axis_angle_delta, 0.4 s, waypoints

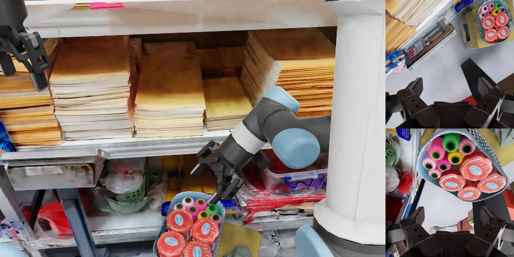R 314 -9 -14, -12 63 -77, -96 -28 -8, 85. L 333 312 315, -1 1 -100, -66 -75 0, 85. Camera -204 88 625, 75 -11 -65, -14 -99 0

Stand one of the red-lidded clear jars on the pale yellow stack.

right position: -1.0 5.8 -6.4; rotation: 0.67 0.61 -0.42 10.6
left position: 0.0 0.0 0.0
